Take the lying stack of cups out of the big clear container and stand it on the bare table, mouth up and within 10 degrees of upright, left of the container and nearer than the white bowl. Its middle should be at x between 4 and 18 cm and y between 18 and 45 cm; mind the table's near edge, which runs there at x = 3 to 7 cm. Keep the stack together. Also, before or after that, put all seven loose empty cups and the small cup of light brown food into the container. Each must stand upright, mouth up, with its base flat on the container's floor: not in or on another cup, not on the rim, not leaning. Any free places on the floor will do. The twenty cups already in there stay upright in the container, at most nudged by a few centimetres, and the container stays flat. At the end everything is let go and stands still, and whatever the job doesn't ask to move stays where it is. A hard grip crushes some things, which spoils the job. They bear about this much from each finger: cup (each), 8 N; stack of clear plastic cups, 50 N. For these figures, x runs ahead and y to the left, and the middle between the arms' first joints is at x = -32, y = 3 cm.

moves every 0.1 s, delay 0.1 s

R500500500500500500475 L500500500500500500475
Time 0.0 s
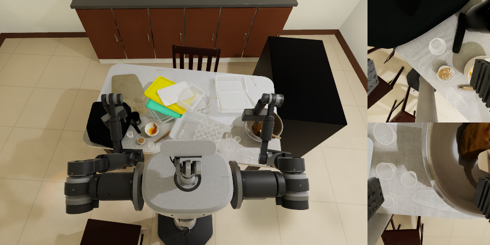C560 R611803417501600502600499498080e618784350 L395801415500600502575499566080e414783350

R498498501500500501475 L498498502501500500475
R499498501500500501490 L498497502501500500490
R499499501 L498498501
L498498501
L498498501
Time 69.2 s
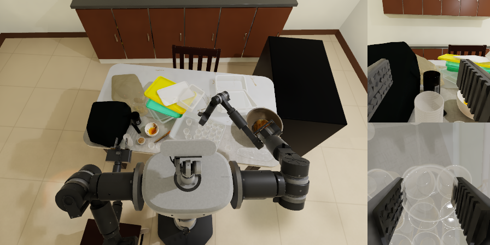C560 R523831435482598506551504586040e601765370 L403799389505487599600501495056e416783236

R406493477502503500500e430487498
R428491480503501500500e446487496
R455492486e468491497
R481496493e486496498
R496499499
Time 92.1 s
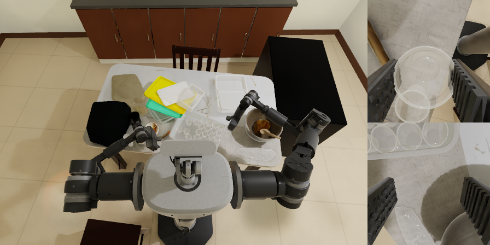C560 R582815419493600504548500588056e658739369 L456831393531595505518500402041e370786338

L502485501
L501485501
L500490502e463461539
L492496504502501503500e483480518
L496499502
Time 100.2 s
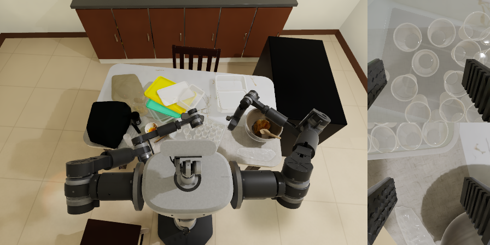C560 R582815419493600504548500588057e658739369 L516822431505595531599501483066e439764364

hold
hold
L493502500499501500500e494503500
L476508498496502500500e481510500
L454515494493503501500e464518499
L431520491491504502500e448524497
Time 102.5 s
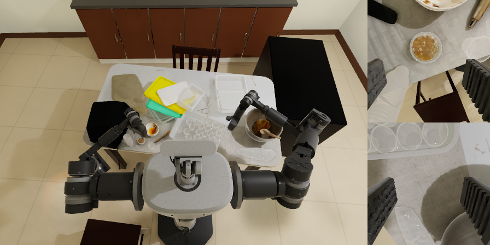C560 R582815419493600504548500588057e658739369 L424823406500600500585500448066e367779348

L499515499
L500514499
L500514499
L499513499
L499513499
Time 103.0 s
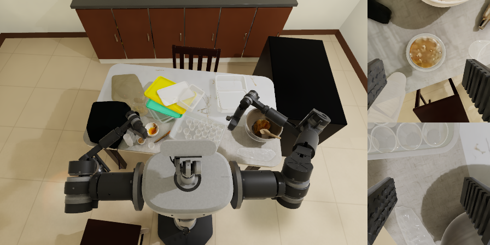C560 R582815419493600504548500588057e658739369 L424831406501600500585500448066e367780345

L500514500
L500514499
L500514499
L499514499
L499515499
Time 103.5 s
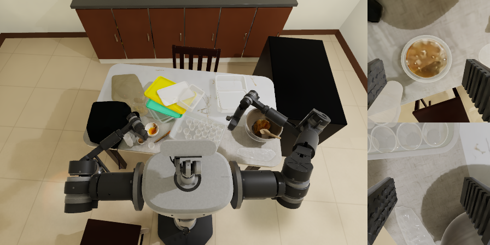C560 R582815419493600504548500588057e658739369 L424837406500600500586500448066e367782343

L499513499
L500512499
L500513500
L500509499500500500492
L500505499500500500492
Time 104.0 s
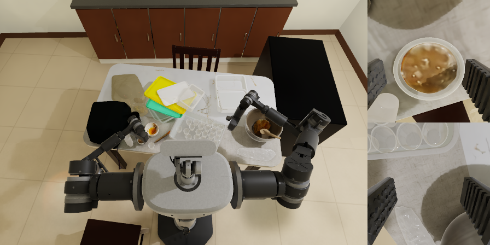C560 R582815419493600504548500588057e658739369 L423844406500600500586500448061e367783342

L500502499500500500489
L500501500499500500491
L500500500
hold
hold
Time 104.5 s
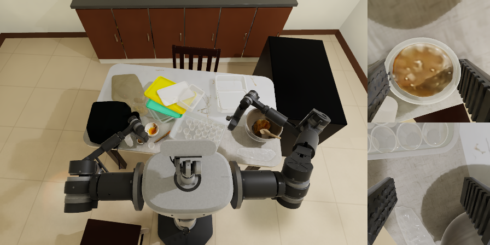C560 R582815419493600504548500588057e658739369 L423845406500600500586500448053e368783342

L500494500500500500507
L499488500
L500486501
L501486501
L500486501
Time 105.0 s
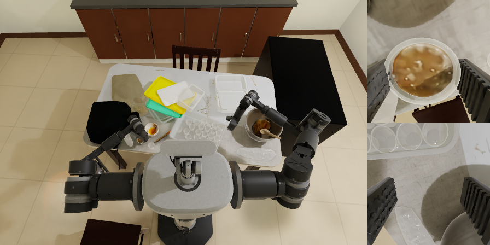C560 R582815419493600504548500588057e658739369 L424840405500600499585499448053e368782343

L500485501
L500489501
L500490501
L500487500
L501485501e496494507
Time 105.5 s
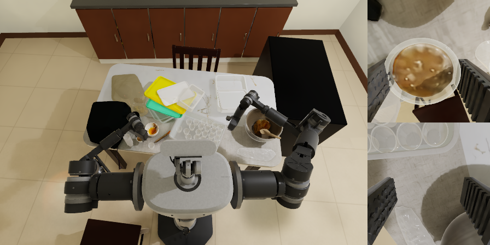C560 R582815419493600504548500588057e658739369 L424834405500600499585499448053e367781345

L500485501e495493507
L499486501
L500486501
L500490501
L500495501
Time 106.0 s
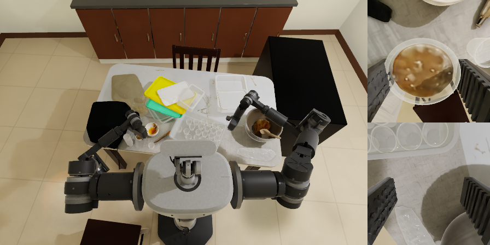C560 R582815419493600504548500588057e658739369 L424827405500600500585499448053e366779347

hold
hold
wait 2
L509502502e507501503
L534506507499497499500e528504511
L565507511498494498500e554504521
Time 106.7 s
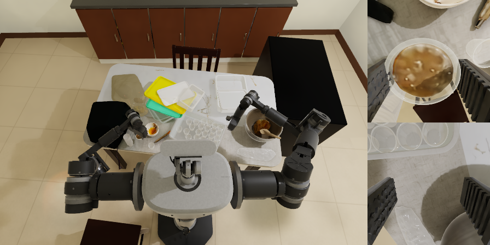C560 R582815419493600504548500588057e658739369 L428828406500600499587499450053e374778350

L592503513498493498500e575500528
L609496512499494499500e589492531
L613486509501495500500e593483528
L602479504502496500500e585477521
L584477499502498500500e569477514
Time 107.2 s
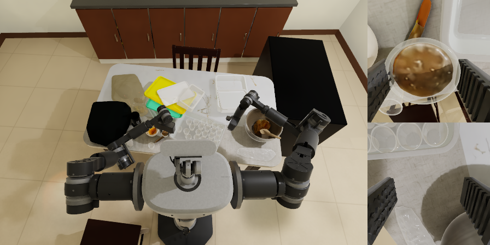C560 R582815419493600504548500588057e658739369 L479826412500600498593499462053e408775362

L553483499502499501500e544482508
L522491499e519492503
L505497499
hold
hold
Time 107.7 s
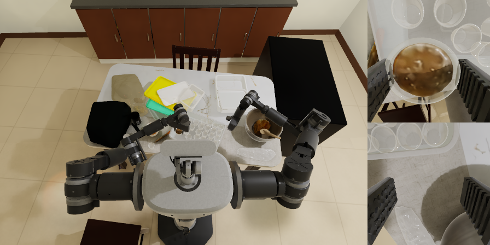C560 R582815419493600504548500588057e658739369 L493821412500600500593500463053e424769365

hold
L500506500
L500512500
L500514500
L499515500
L499514499
L499515499e503507492
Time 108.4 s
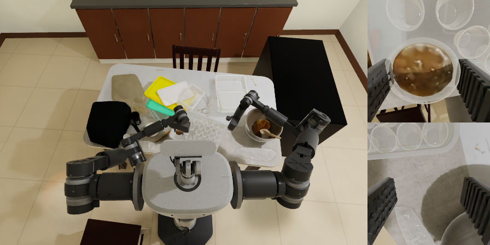C560 R582815419493600504548500588057e658739369 L493827413500600500593500463053e424771364

L499515499e504508491
L499511499
L501510499
L500513499
L499515499
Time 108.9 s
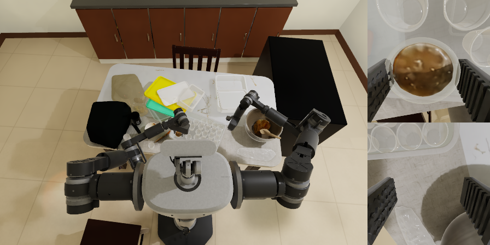C560 R582815419493600504548500588057e658739369 L492834413500600500593500463053e424773362

L499515499
L499514499
L499514499
L499515499e504505493
L500511499e504505493
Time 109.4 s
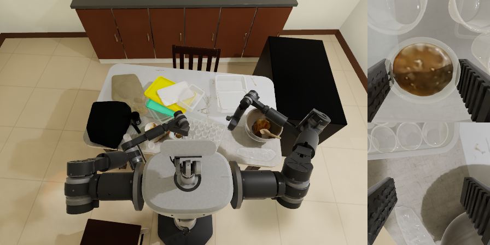C560 R582815419493600504548500588057e658739369 L491842413499600501593501463053e424774360

L501507498
L500505500
L500504500
L500503499
L500502499500500500514
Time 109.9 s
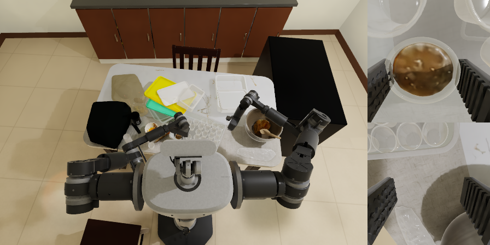C560 R582815419493600504548500588057e658739369 L492844413499600501593501463053e425775359

L500502499500500500508
hold
hold
hold
hold
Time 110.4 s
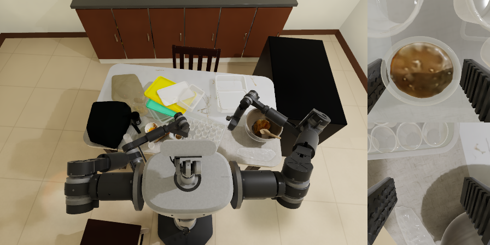C560 R582815419493600504548500588057e658739369 L492844413500600500593501463062e425775359

hold
L500494500
L499488500
L500485501
L501485501
L501486501
L501486501
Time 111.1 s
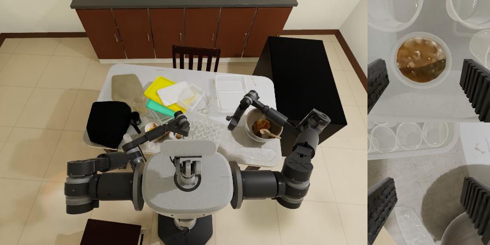C560 R582815419493600504548500588057e658739369 L492838412500600500593501463062e425775359

L501491501
L500491501500500499494
L500488500500500500494
L501485501
L501485500
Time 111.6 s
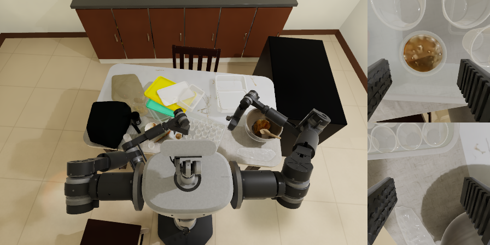C560 R582815419493600504548500588057e658739369 L492832412499600500593501463057e425774361

L501485501
L501486501
L500487501
L501493501
L501498501
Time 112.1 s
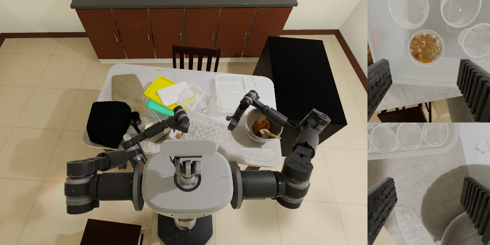C560 R582815419493600504548500588057e658739369 L492826413499600501593501463057e425773361

hold
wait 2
L496501499500497500500e497504497
L484505495502490500500e490515487
L469510490504481500500e480528474
L454514484505474500500e472536462
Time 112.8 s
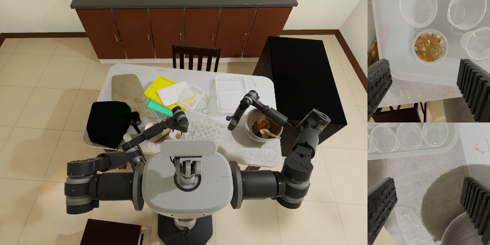C560 R582815419493600504548500588057e658739369 L486827412499600504598502478057e421778355

L441514479507469500500e467540452
L433512473507465500500e465538445
L430509468507464500500e466533443
L433505469507468501500e469525448
L446503472505475501500e475517458
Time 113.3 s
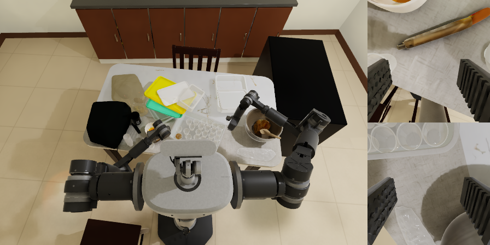C560 R582815419493600504548500588057e658739369 L452830400491598517591501542057e407794333

L467502481502485500500e485509474
L487502492500495500500e494504489
L497501498
hold
hold
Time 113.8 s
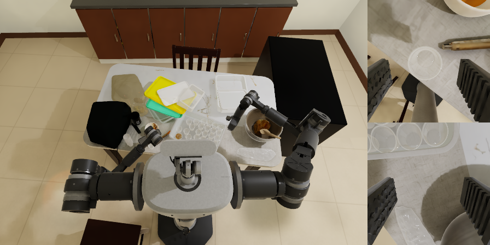C560 R582815419493600504548500588057e658739369 L444830395489598517584500554057e402798323

hold
L500506500
L500512500
L499514499
L498514499
L499515499
L499515499
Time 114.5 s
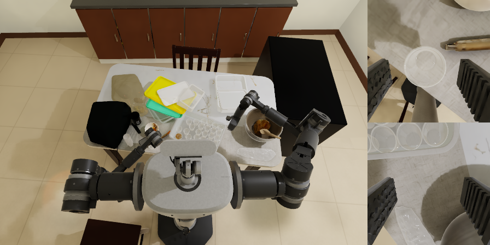C560 R582815419493600504548500588057e658739369 L443837395489598517584500554056e400798322

L498509499
L499508499
L500511500
L499509500500500500489
L499505499500500500490
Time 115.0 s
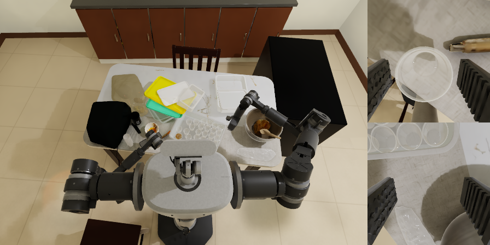C560 R582815419493600504548500588057e658739369 L443842395489598517584500554050e399799320

L500503499500500500488
L500501500500500500491
hold
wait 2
L500494500
L500488500
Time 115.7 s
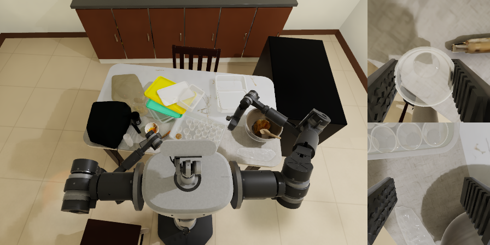C560 R582815419493600504548500588057e658739369 L443842395488598517584501554041e399799320

L500486500
L500486501e507500501
L501485501e508500502
L502486500
L501486501
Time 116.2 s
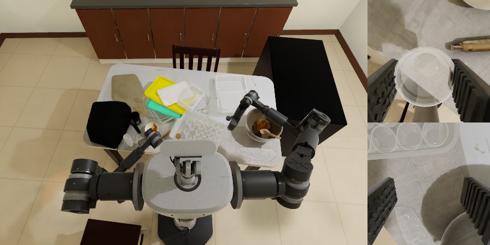C560 R582815419493600504548500588057e658739369 L442835394488598517584501554041e401799321

L501486501
L501486501
L501485501
L501485501
L501486501
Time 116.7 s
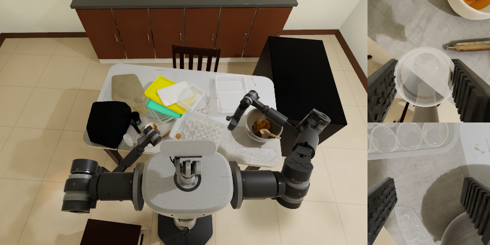C560 R582815419493600504548500588057e658739369 L442828395488598517584501554041e403798324

L501486501
L501486501
L501486501
L502485501
L501485501
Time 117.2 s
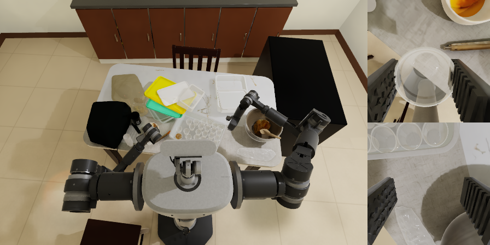C560 R582815419493600504548500588057e658739369 L442821395488598517584501554041e405797326

L501486502
L501492502
L502498500
hold
Le497499503
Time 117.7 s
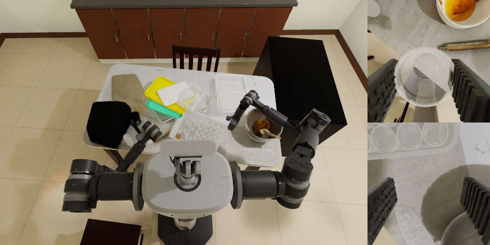C560 R582815419493600504548500588057e658739369 L442817395488598518584501554041e409796327

Le495499504
Le496499504
L504500503500501500500e502499502
L514502511500505500500e506496509
L528505521500511500500e510493517
L539506529500515500500e514489524
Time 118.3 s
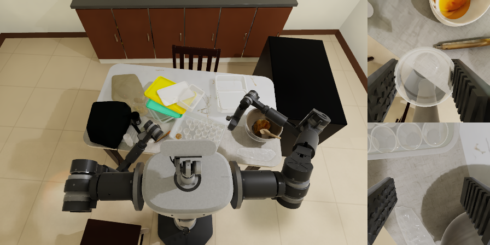C560 R582815419493600504548500588057e658739369 L446818398489598518587501549041e411795329

L548507535501518500500e518485530
L554508539501520500500e521481534
L557507539500521501500e524476536
L557507538500521501500e525473537
L556505536500520500500e525471536
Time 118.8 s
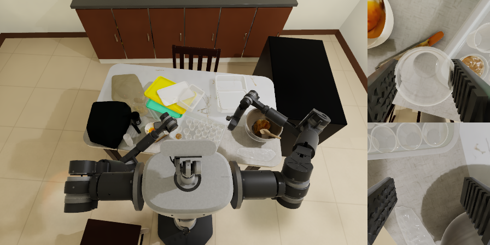C560 R582815419493600504548500588057e658739369 L477824419498598520600500509041e422785347

L550504532500518500500e523470532
L544502529501517500500e522470529
L535502525501514501500e519472524
L528501519500511501500e517475520
L519499514500508500500e512481514
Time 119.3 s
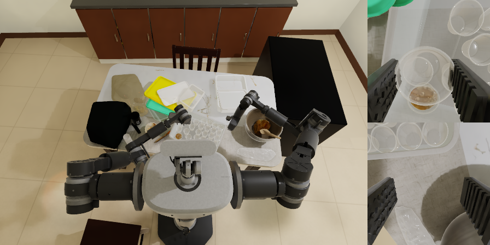C560 R582815419493600504548500588057e658739369 L498827432504598520598500480041e431772360

L511498509501504500500e507489508
L504499504e503495503
hold
hold
hold
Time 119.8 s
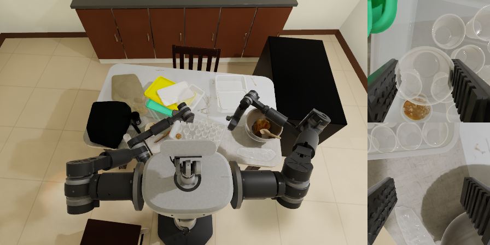C560 R582815419493600504548500588057e658739369 L501827434504598520597501476041e434768363

hold
L500506500
L500512500
L499514500
L499514499e493497506
L499513499e493497507
L497512502
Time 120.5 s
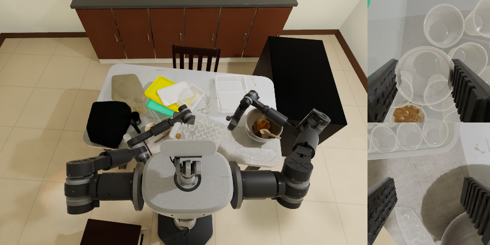C560 R582815419493600504548500588057e658739369 L502833434505598520597500476041e433768363

L499514501
L499514500
L499514499
L499513499
L499510499
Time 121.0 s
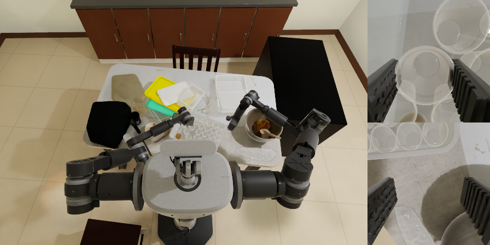C560 R582815419493600504548500588057e658739369 L501840435505598521597500476041e433768364

L500507500
L500504500
L500503500
L500502500500500500508
L500501500500500500508
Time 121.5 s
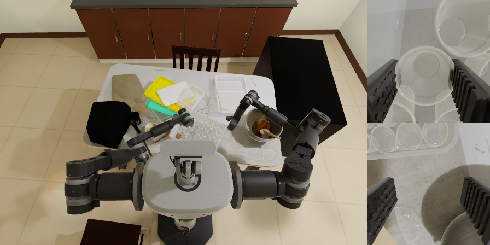C560 R582815419493600504548500588057e658739369 L502842435505598521597500476045e433768363

hold
hold
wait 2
L499494499
L500488499
L500486501
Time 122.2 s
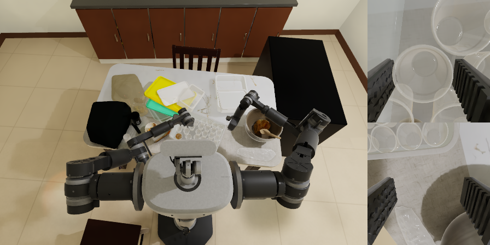C560 R582815419493600504548500588057e658739369 L502840434505598521597500476048e433768363

L500486501
L500490501
L501490501500500500509
L500487501500500500509e497495506
L501487501e496495506
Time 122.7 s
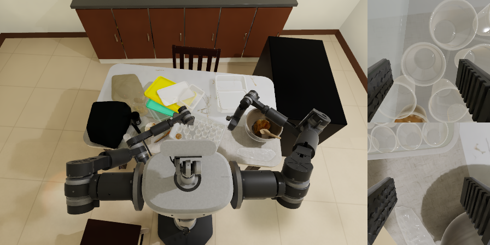C560 R582815419493600504548500588057e658739369 L502834434505598520597500476057e433767364

L499493502
L500498501
hold
hold
L495497500e496500501
L483490498498497500500e487503502
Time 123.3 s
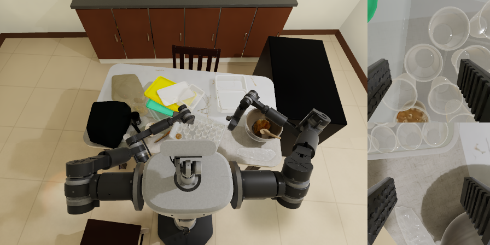C560 R582815419493600504548500588057e658739369 L502831434505598520597500476057e429767366

L467481495496494500500e475506503
L453473492495493500500e464509503
L441468489495493500500e456510502
L436463486496493500500e452509501
L436462484497494501500e453506500
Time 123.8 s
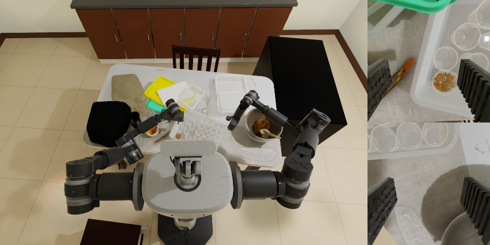C560 R582815419493600504548500588057e658739369 L477816428503599512599498488057e414770366

L440466484498495502500e459504499
L452473487499497501500e467502498
L471483492e479501499
L489494497e492500500
L497499500
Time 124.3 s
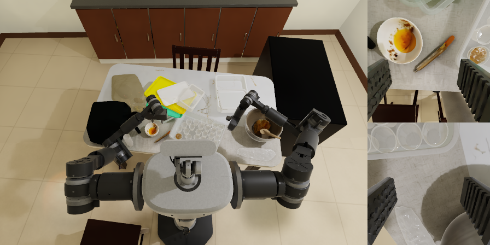C560 R582815419493600504548500588057e658739369 L457804422501600509600500492057e399772366

hold
hold
hold
hold
hold
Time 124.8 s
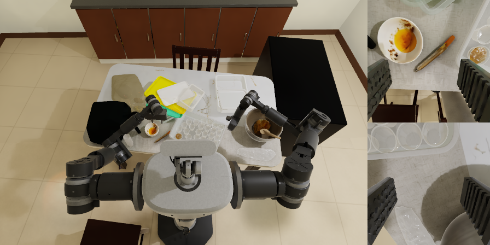C560 R582815419493600504548500588057e658739369 L457804422501600509600500492057e398772366

hold
hold
hold
hold
hold
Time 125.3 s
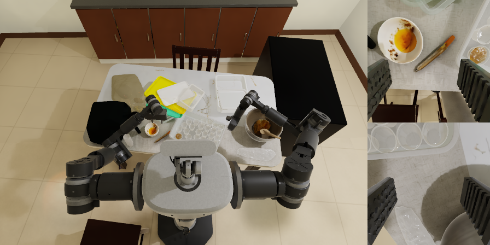C560 R582815419493600504548500588057e658739369 L457804422501600509600500492057e398772366

hold
hold
hold
hold
hold
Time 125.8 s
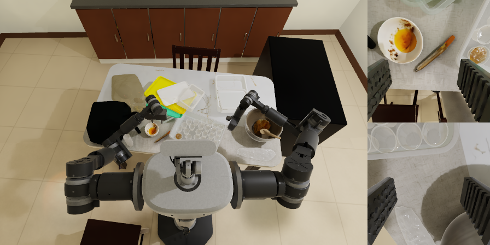C560 R582815419493600504548500588057e658739369 L457804422501600509600500492057e398772366

done
